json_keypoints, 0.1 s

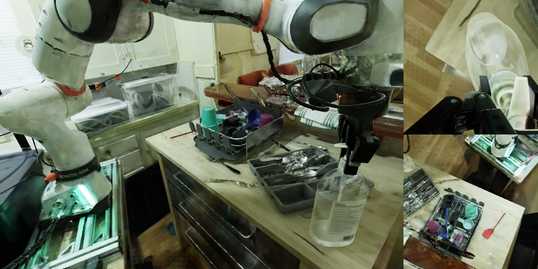R 595 -455 225, -1 -2 -100, 66 75 -2, 31. Camera 203 -671 490, 30 85 -43, 92 -38 -10
{"arm": {"points": [596.4, -453.3, 345.2, 577.9, -474.4, 225.8, 611.3, -436.2, 224.7]}}

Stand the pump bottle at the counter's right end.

{"arm": {"points": [593.3, -456.4, 339.0, 586.4, -464.5, 219.0, 599.4, -449.3, 218.9]}}
